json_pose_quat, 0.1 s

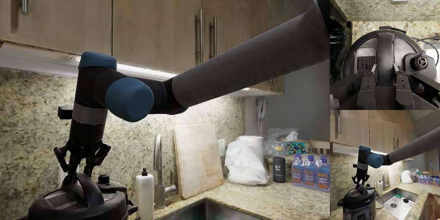R 566 166 286, 39 -2 -92, -1 -100 2, 26. Camera 25 386 436, 72 -69 2, -69 -73 0
{"arm": {"position": [0.566, 0.166, 0.286], "rotation": [0.009, 0.980, -0.001, 0.197], "gripper": 0.026}}

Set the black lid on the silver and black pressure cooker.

{"arm": {"gripper": 0.005}}
